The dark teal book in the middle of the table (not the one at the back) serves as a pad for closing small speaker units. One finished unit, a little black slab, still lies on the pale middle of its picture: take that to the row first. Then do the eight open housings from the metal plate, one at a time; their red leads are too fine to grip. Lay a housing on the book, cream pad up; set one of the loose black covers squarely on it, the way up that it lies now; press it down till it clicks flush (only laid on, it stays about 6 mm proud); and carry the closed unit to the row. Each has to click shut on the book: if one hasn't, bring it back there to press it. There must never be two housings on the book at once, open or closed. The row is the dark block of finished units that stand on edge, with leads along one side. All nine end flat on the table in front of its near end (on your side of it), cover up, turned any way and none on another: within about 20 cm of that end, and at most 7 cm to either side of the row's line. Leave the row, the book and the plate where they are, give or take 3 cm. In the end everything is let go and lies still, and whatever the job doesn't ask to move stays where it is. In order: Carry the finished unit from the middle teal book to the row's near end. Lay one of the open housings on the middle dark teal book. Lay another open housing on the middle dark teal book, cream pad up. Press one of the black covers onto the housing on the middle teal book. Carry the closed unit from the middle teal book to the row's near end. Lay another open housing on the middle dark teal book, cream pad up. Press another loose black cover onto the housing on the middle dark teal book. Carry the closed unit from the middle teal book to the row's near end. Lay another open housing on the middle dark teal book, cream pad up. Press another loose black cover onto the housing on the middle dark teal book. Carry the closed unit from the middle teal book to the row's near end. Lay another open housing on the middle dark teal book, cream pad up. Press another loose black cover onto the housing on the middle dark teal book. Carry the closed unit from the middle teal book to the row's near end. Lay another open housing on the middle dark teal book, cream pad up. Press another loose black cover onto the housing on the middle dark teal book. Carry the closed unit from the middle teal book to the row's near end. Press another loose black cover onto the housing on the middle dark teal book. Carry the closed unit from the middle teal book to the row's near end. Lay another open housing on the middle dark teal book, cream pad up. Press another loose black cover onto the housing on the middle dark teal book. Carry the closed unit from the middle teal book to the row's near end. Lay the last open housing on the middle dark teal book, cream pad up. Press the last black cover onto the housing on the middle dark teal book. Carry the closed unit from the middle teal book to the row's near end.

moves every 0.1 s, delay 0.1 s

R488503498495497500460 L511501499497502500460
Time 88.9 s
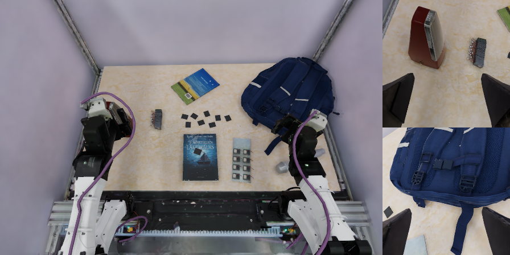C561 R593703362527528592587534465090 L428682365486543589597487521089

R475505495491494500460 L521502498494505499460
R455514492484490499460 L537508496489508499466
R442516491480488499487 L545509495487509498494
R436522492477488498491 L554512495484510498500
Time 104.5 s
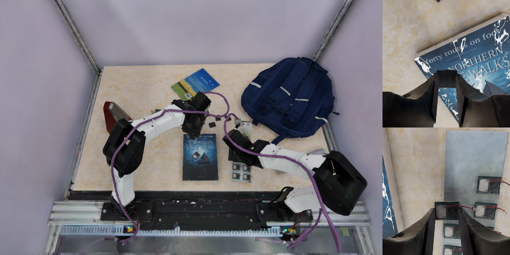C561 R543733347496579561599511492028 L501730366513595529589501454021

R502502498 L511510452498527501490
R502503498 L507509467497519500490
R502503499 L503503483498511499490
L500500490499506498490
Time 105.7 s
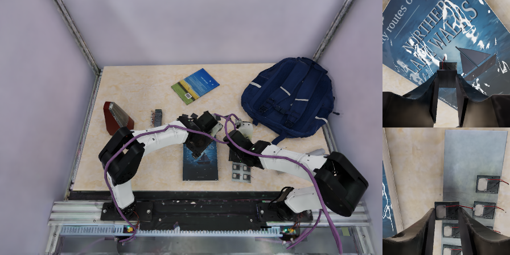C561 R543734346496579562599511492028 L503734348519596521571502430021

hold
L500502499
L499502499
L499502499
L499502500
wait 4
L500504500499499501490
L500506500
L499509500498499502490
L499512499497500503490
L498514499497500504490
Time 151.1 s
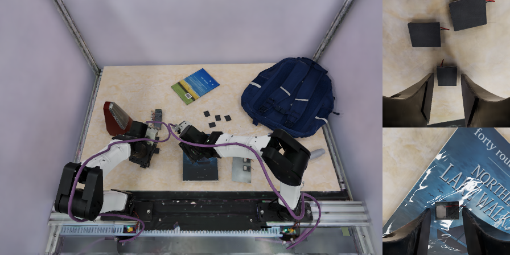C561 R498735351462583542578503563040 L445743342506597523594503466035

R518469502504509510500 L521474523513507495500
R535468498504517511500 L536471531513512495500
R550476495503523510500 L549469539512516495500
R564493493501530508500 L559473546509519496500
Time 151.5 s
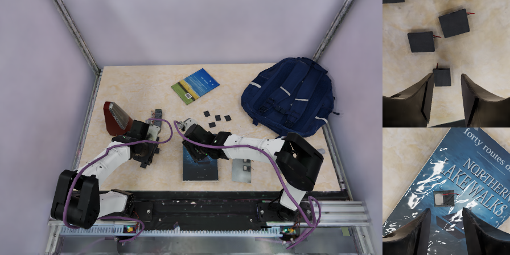C561 R502727350459578547581507559040 L451737346511594532591503460035

R572506490499534506500 L563482547505520497500
R577510488498537506500 L567492546501521500500
R578509488499538507500 L570495546499524501500
R579513488498538505500 L575496548500526501500
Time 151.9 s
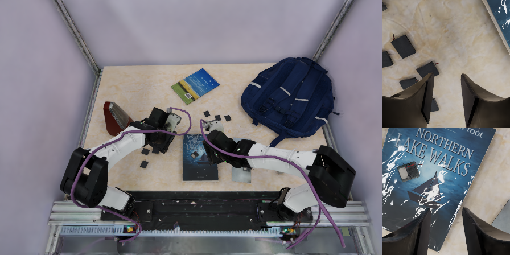C561 R520725345467575558593513535040 L470733358518593532582504442035

R580521486496537503500 L576496547499528501500
R576532483493534497500 L574498543498528502500
R572540480490531493500 L572500540497529503500
R558540481490523490500 L568502536497529504500
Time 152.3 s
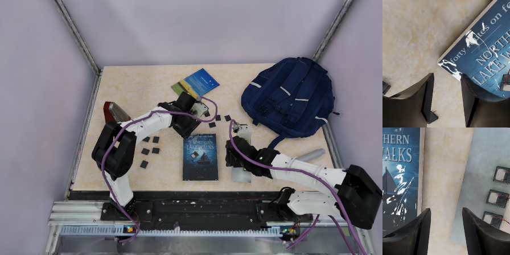C561 R539727340483574565598519505040 L494731373525593528565506424035

R547536483490518490500 L564503533497529504500
R533525487493512492500 L552508525495526505500
R524518491495508494500 L542511518494523505500
R520515492496506494500 L528519508492518506500
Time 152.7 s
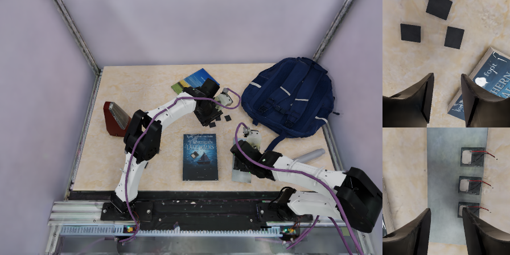C561 R548733337495578562598514490040 L515731385530592523544508411035

R520515492496505494500 L520525502491516507500
R519515492496505494500 L512526496491512506500
R519515492496505494500 L507524494491510506500
R517513493497504495500 L502517491492507504500
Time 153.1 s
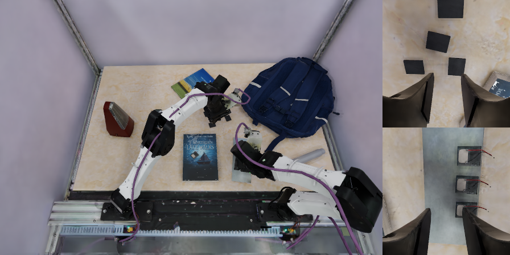C561 R550734336497579561598513488040 L523737389528595517533507406035

R511508495498503497500 L501509492494505502500
R505503498 L500505492496504501500
L500504493496503500500
L501504494497503500500
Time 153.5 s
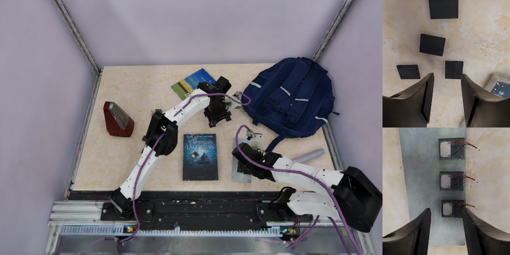C561 R553737334502581559598509485040 L522739388526596513530505405035

L501504494497503500500
L501504495497503500500
L501503496
L501503498
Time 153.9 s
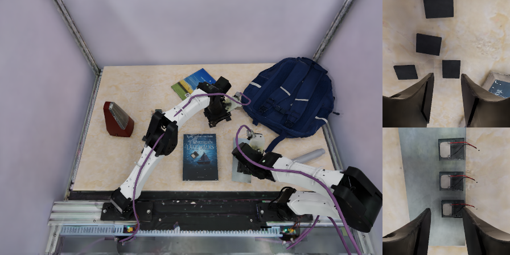C561 R553737334502581559598509485040 L522739387526596511528503404035

L501502500
L501501501
L501500502
hold
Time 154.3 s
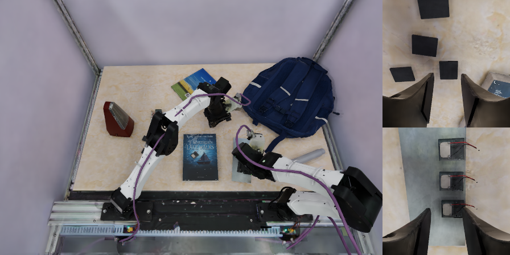C561 R553737334502581559598509485040 L522740386526596509527502404035

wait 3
R501503499499500499500 L500505499500499501500
R504507498497500497500 L500510497499499502500
R505510497496500496500 L499513497
R505513495495500494500 L498516497498500503500
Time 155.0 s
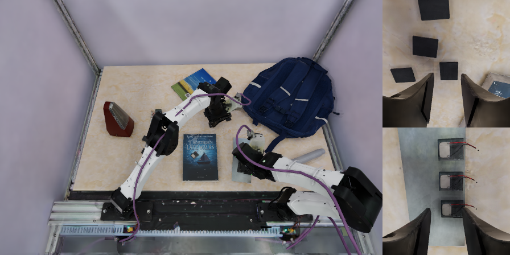C561 R554738334503581559598508484040 L523740386526596509527502404035

R504512495495499495500 L497519497497499503500
R503510495496499495500 L496522497497499503500
R503507497497499497479 L496518498498499503476
R502508496497499497479 L496516498498499503476
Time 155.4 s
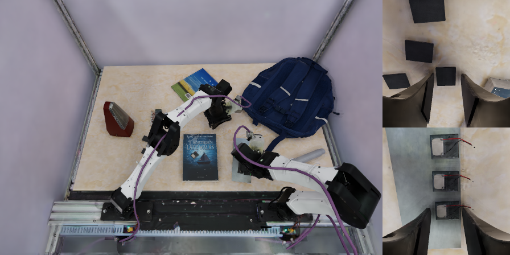C561 R555740334505582556599505484038 L523743385525597507526501404033

R503507497497499497483 L496514498498499502482
R501506496497499498491 L496512498498499502491
R499502498499499500491 L497505499499499501491
R497498500501499502491 L499497501501499500491
R495491502503499505490 L500474503504499496490
R492484505506499507490 L502451505508498493490
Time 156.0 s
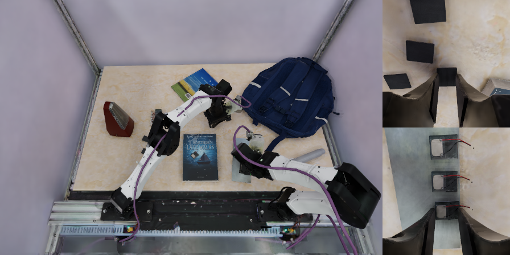C561 R555739334506582557599504484028 L523743386525597508526501404021

R491481506507499508490 L499444498509496492490
R492483505506499507490 L496438492510494491490
R495490503503499504490 L489444480510489490490
R496496501 L486456472509486491490
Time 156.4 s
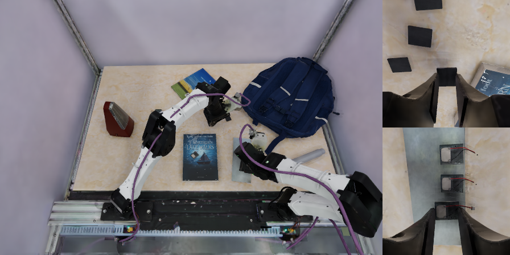C561 R553734336500578563598513484028 L521734383528596511528502404021

R497499500 L480472460507481492490
R497500499 L477481455506478492490
R498500500 L474490451505475493490
R498500500 L473495451504474494490
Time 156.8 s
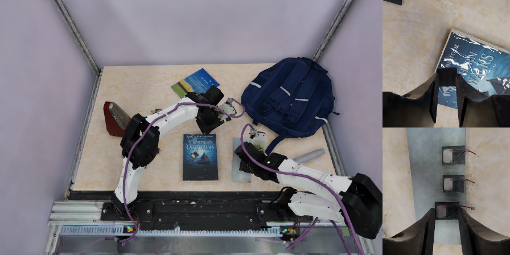C561 R553734336499577563598514484028 L513729367528595514540502409021

R498500500 L476502457503475495490
R497500499 L477510461502476497490
R498500500 L483512474501480499490
L487512484501484500490
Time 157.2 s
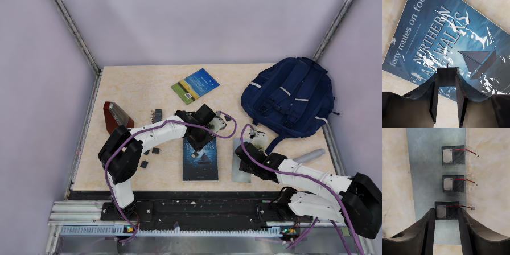C561 R553734336499578563598514484028 L504731350525595517556500417021

R498499500 L494504497503489499490
R498499500 L496500502504492499490
R498499500 L497497504505494498490
R498499500 L498496504505495498490
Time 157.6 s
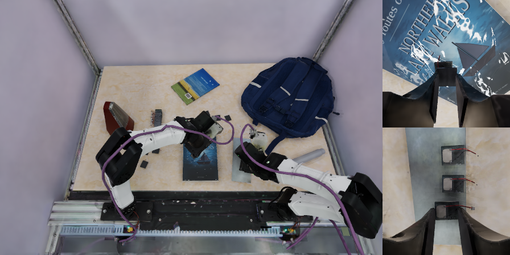C561 R553734336499578563598514484028 L502734347523596517563499422021

R498499500 L497496503505496499490
R498499500 L497495503504497499490
R498499500 L497495503504497499490
R498498501 L499496503503498499490
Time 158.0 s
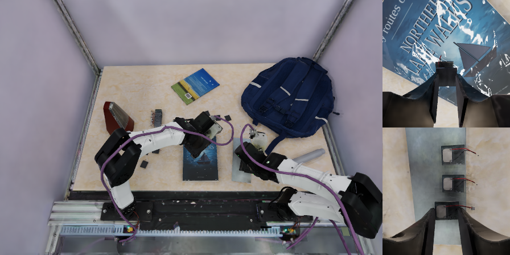C561 R553734336499578563598514484028 L502734347523595519565500424021

R499498501 L499499502
R499498501
R499498501
R499498501
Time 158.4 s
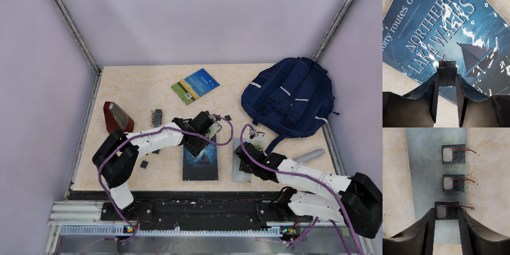C561 R553734336499578563598514484028 L502733348523595522566501425021

R499498501
R499498501
R499498501
R499498501
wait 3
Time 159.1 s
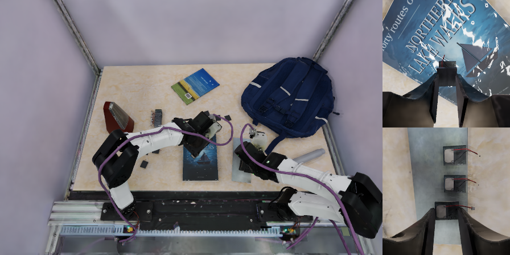C561 R553734336499578563598514484028 L502733348523595522566501425021

hold
L499503499
L499505498498501501490
L498508498498501502490
L498511498497501503490
L497514498497500504490
L497516497496501504490
L497514497497501504490
L497512498497500503490
L497512497497501503490
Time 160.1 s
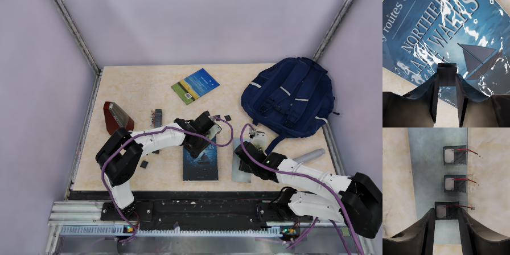C561 R553734336499578563598514484028 L501736348521596520566502425021

L497514497496501504490
L496517496496501504490
L496518496496501505490
L495517496496501505490
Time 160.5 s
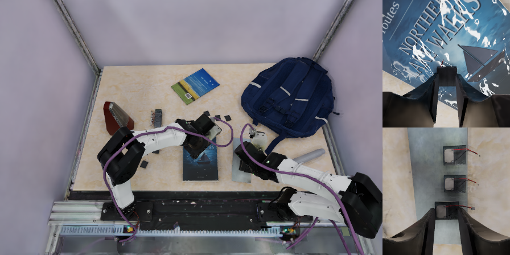C561 R553734336499578563598514484028 L501738347519596519566502425021

L495519496495501505490
L496515496496501504514
L497511497497500503500
L498504499499500501489
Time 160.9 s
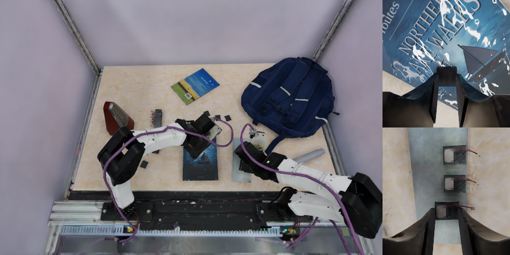C561 R553734336499578563598514484028 L501738347519596519566502425027

L501495500500500499479
L502485501502500496483
L504476503505500494491
L503476503505500494491
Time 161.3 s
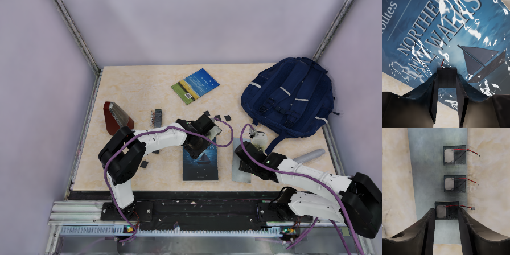C561 R553734336499578563598514484028 L501738347519596518566501425022

L503480503504500495491
L501489502502500498490
L500496501
L500497501
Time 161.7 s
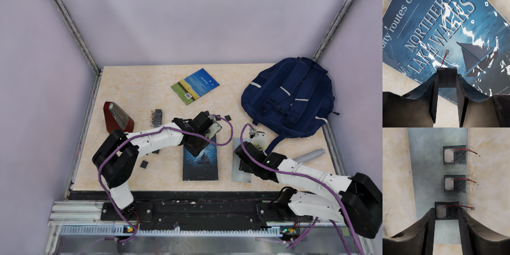C561 R553734336499578563598514484028 L502733348523595522566501425022

L500497500
L500497500
L500497500
L500497500
L500497500
L501497500
L501497501
L502497501
L502497502
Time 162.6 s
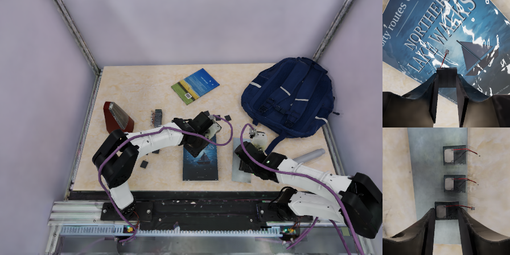C561 R553734336499578563598514484028 L501733348523595521566501425022

L502497502
R489492503502500503490 L490489501503494496490
R478483507504500506490 L478482501505488493490
R462483510502500505490 L454485498505477492490
R454488511500502503490 L436496497504468493490
R446498512497504499490 L422515496501461496490
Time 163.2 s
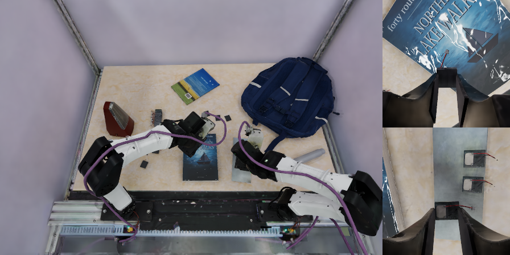C561 R545729338493576565597520489028 L495727347527592528573499432022

R442504511495505496490 L418528494498458499490
R439503513496505496490 L422537492495461502490
R436501515497506497490 L427539491493463503490
R440503514497506496490 L447535492493473504490
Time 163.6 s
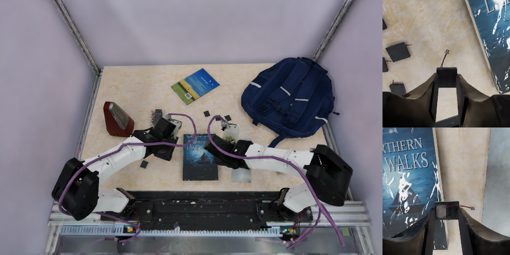C561 R524728342494579561598516489028 L470732346516593534593498464022

R445505513497506495490 L463530492493481504490
R455509510497505494490 L481524493494490504490
R463513508497505492490 L489522493493494504490
R480517504498504492490 L491523493493496504490
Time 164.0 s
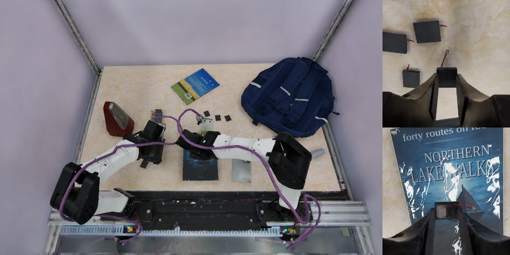C561 R502728348496581559598514487028 L459738345507595531598499482022

R491518502498504492490 L491523492492497504490
R505520498498504491490 L492519493494497504515
R509520499498504492490 L492517494495497503515
R510520499499503493490 L493513495497497502513
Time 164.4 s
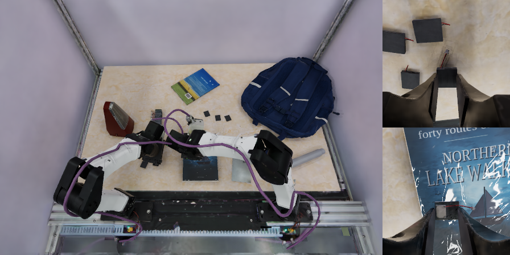C561 R497732349501582557599509486028 L459741344505596527598500483029

R510519498499503493490 L494511496498497502500
R509516499499503494514 L495506498500497501500
R509514499499503495512 L496502500502497499500
R507508500500502497510 L486485500506494499500
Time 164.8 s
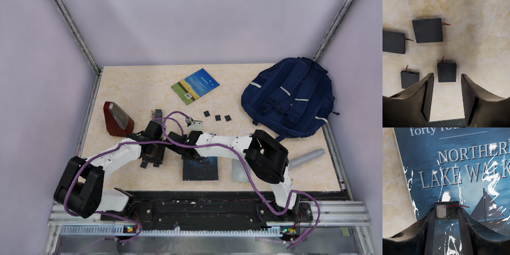C561 R497735348504583555599505486034 L459740344505596528599500483035

R507504500501502498500 L477470499508491499500
R506499501501502499500 L454462495511483500500
R505495501502502500500 L436462490512477502500
R507487513502500502500 L420467488513472504500
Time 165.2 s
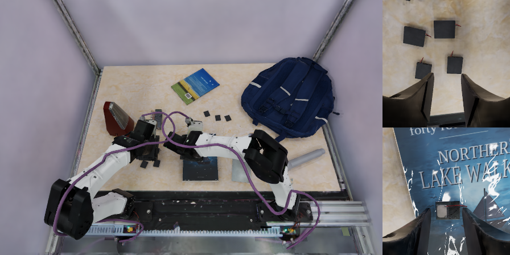C561 R497735348504583555599505486040 L453728347507591542600496493035

R508480526502497504500 L413473484513470507500
R513479545501493505500 L416484482510472508500
R516481561499489505500 L423493483508475509500
R518489574497484503500 L443502487504482507500
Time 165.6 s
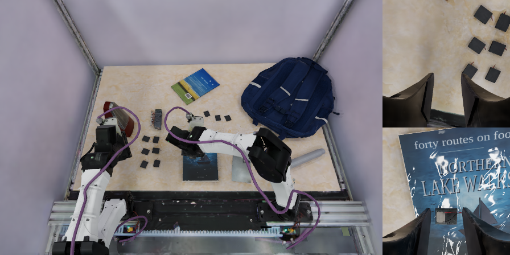C561 R499732354501583556599507489040 L425713348485578561596496529035

R516493578495479502500 L461506493502489505500
R512497580494475500500 L481508500500497503500
R513507579492473498500 L492508505
R516516572490473495500 L497508506
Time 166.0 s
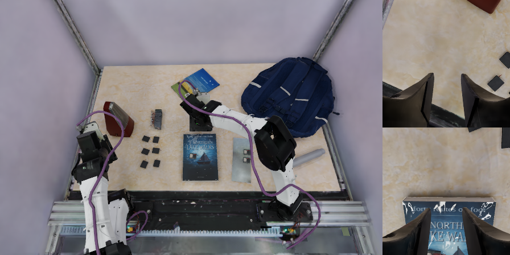C561 R506726380491584554600510501040 L411711345471574561590500544035

R519522564488473494500 L498509505
R519527545487477493500 L498510505
R518531530486480493500 L498510505
R516532510486485493500 L498509504
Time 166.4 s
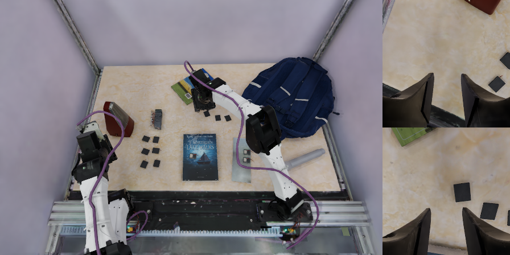C561 R511729405484587547598507520040 L411712345471574561591500542035

R511528500488489495500 L498505503
R509521493490493496500 L499501502
R508514494493496498500
R506509497495498500500
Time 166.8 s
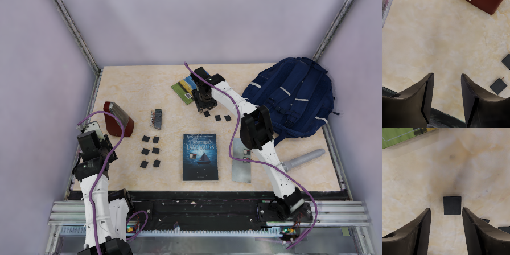C561 R513735407485591538595504530040 L411713346472574561591500542035

R506508499496499501500
R505508499497500501500
R505508500497500501500
R504508500
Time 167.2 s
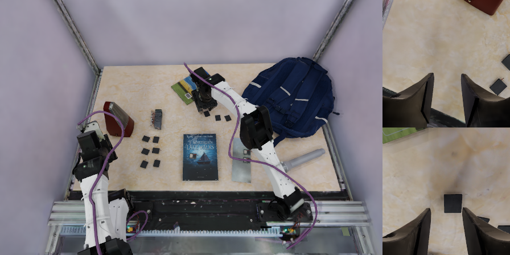C561 R513735407484592537595504532040 L411713346472574561591500542035

R504508500
R503507499
R501505499
R500503498
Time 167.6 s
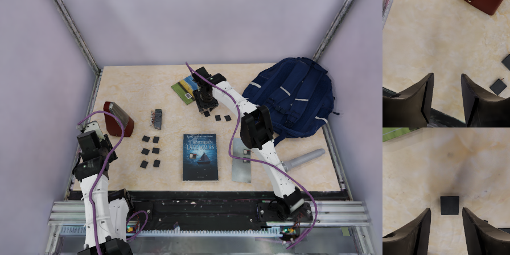C561 R514737407483592535595505531040 L411713346472574561591500542035

R500502498
R500502498
R500502498
R501502499
hold
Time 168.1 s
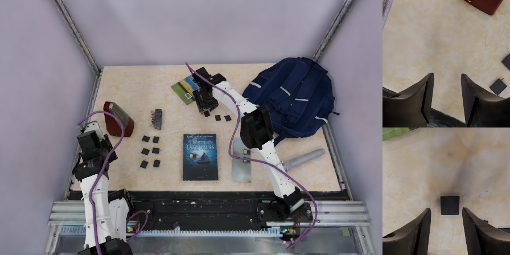C561 R514737407483592535595506531040 L411713346472574561591500542035

hold
hold
R501501502
R503502503500500499500
R503504503
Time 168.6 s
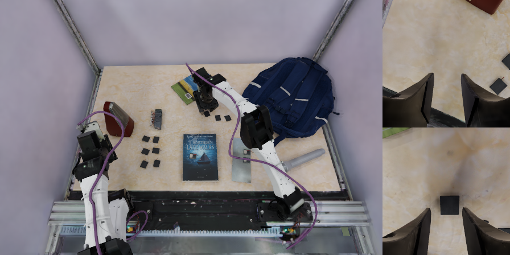C561 R514738406484593534595505531040 L411714346472574561591500542035

R502506502499500499500
R502508501498500499500
R502509501
R502510501498500498500
